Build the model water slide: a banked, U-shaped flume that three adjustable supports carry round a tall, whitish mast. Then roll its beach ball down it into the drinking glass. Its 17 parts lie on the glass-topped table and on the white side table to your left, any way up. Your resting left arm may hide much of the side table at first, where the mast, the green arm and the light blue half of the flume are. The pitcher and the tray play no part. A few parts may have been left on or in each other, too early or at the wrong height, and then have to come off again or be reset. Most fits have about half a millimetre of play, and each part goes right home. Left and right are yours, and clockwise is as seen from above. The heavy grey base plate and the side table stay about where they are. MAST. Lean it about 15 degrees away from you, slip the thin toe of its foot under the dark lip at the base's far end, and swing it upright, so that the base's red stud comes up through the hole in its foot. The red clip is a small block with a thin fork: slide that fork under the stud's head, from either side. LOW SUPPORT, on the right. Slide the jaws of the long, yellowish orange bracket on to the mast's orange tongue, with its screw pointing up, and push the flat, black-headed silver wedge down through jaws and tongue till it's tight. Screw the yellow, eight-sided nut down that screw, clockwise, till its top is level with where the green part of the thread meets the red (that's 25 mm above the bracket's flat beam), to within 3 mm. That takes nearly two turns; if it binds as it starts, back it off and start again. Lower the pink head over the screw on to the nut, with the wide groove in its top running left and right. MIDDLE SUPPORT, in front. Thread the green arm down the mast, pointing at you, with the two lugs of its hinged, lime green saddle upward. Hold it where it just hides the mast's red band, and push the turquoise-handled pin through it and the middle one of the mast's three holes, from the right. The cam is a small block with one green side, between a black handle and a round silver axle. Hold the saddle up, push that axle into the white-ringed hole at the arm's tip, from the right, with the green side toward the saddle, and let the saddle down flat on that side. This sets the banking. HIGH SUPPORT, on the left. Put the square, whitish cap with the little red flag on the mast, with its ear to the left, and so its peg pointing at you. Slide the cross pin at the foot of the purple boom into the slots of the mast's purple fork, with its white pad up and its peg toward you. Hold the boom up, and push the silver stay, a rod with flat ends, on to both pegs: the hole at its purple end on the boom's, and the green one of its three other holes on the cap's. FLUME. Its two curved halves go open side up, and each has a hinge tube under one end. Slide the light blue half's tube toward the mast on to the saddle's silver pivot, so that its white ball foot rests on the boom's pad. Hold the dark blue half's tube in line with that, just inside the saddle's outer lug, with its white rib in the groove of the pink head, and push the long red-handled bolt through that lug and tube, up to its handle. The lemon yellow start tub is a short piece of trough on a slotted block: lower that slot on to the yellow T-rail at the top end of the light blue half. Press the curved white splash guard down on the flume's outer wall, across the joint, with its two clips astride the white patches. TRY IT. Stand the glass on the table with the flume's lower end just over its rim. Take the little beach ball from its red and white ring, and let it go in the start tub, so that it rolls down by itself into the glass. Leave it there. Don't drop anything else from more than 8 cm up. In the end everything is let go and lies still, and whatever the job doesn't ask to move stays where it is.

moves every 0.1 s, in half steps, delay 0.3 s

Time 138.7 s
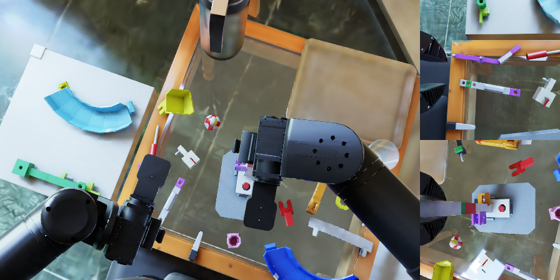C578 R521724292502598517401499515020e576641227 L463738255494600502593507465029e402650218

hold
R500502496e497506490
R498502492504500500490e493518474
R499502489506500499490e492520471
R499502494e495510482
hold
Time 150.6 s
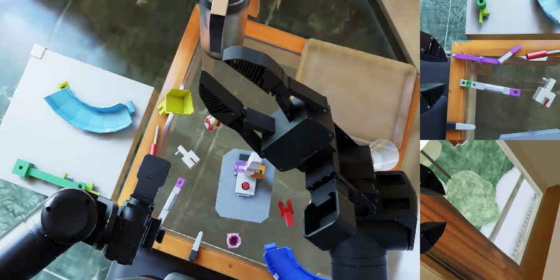C578 R501614298428452549568439540036e550657191 L463738255494600502593507465029e402650218

hold
hold
hold
hold
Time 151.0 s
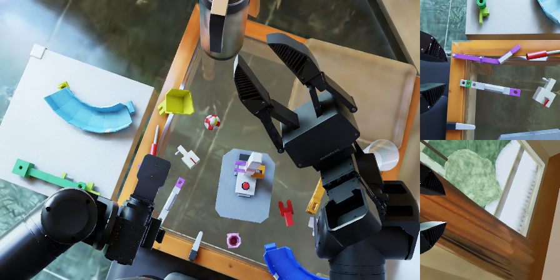C578 R509612301438445556578450538036e548657189 L463738255494600502593507465029e402650218

R501498502e502500499
R513492503499500507500e502500499
R529484503498502517500e503500496
R542478508495504525500e501500493
R556478507493504530500e502500490
R570478509491504536500e503498489
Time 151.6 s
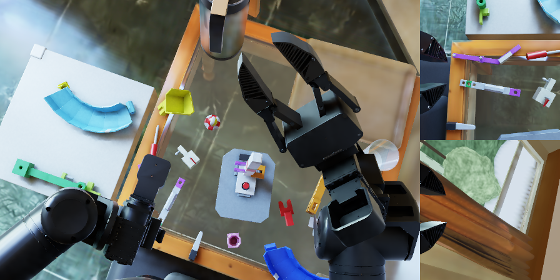C578 R511611301440443556580454538036e548657189 L463738255494600502593507465029e402650218

R582484512490506541500e506498486
R592490513487506545500e506498486
R599502517485504550500e505498484
R604514518483506554500e505498484
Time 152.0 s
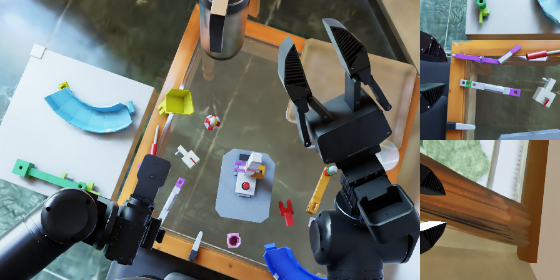C578 R525606303459432561591478536036e548657187 L463738255494600502593507465029e402650218

R605530520481504555500e506498481
R602544519480502557500e506496481
R599562521477502559500e506496481
R587578520475500560500e505496479
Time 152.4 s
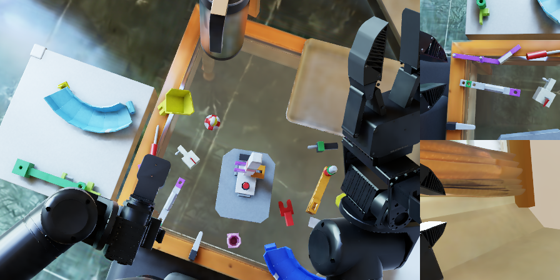C578 R548607307491430570593519532036e548656184 L463738255494600502593507465029e402650218

R573590519475498560500e506496481
R557598518474496558500e504496482
R542606517473496557500e504496482
R526610511474494554500e504496482
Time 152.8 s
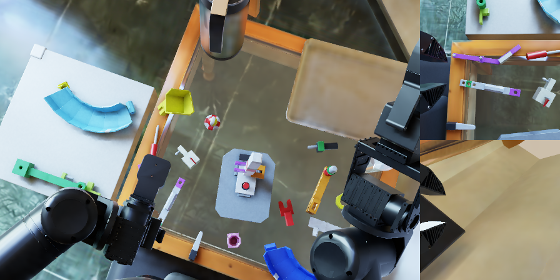C578 R569621312522446581573564523036e549656180 L463738255494600502593507465029e402650218

R507608510474490554500e506496481
R494604505475490551500e507496483
R483596502478490545500e506496486
R472590499479488542500e504496487
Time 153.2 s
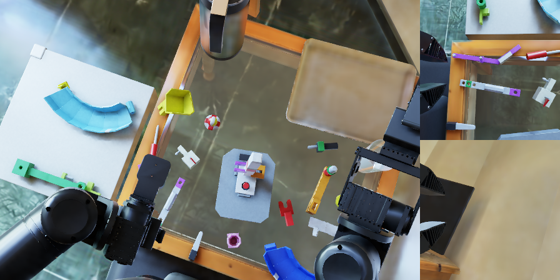C578 R577644315536476590537592509036e549655177 L463738255494600502593507465029e402650218

R467578497481488537500e504496487
R466564495483490533500e505496488
R468552494485492528500e506496490
R470540495489492522500e505498493
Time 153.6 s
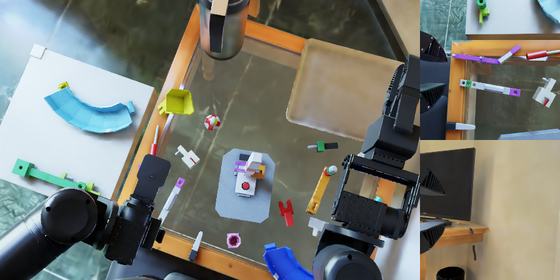C578 R573664316533504594503600495036e549654174 L463738255494600502593507465029e402650218

R476528497492492515500e505498493
R487516496496496506500e504498495
R496506497e504498495
hold
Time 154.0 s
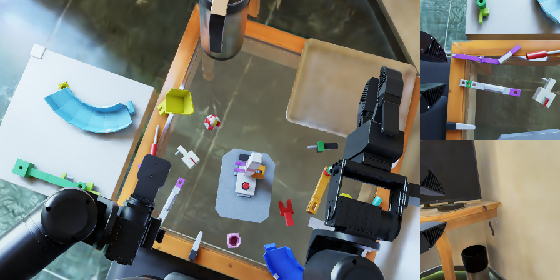C578 R567675315525519595483597485036e549654173 L463738255494600502593507465029e402650218

hold
hold
hold
hold
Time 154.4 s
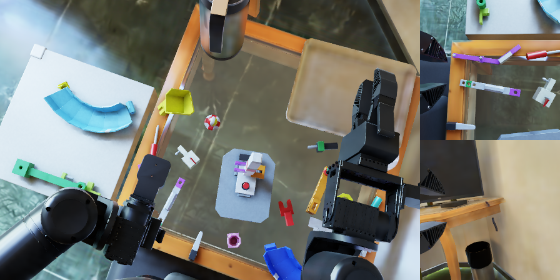C578 R565676314524520595482597484036e549654172 L463738255494600502593507465029e402650218

R504510495497500504500e504500498
R511538487491506514500e498500496
R524576472483512524500e493500495
R526612455477518534500e487498493
R523642436471524544500e480500492
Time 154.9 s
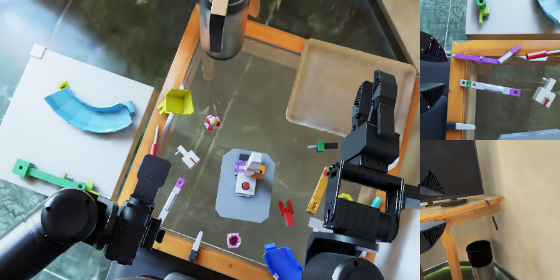C578 R566678314524522594479596483036e550654172 L463738255494600502593507465029e402650218

R510664418464528552500e478498491
R495674399461530556500e475498490
R475672385460532557500e474498489
R456666370458532558500e474496489
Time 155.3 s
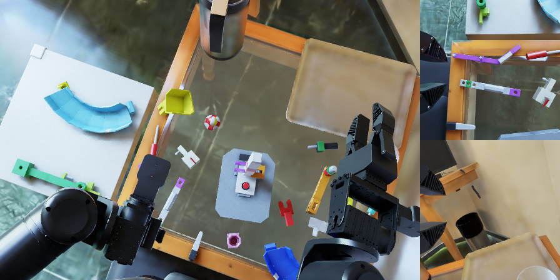C578 R571703303527546584450582471036e548653170 L463738255494600502593507465029e402650218

R435648369460530559500e476496488
R424626370463530555500e477496490
R420598384467526549500e479496490
R421572403472522541500e480496492
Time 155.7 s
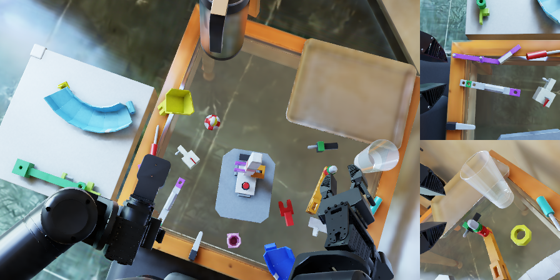C578 R564738278516578560416543467036e544653168 L463738255494600502593507465029e402650218

R437548429480516531500e486498494
R458526458489510519500e489498497
R483508484497504508500e494498496
R492500497
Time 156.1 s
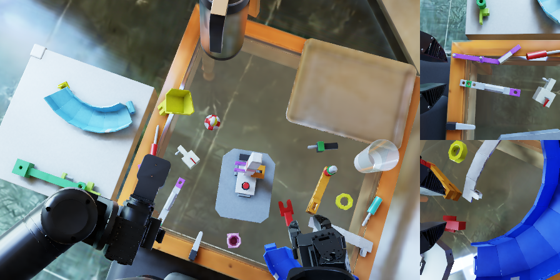C578 R549757256497592540403506478036e540652167 L463738255494600502593507465029e402650218

R495500503
R495500503
R495498503
R495498503
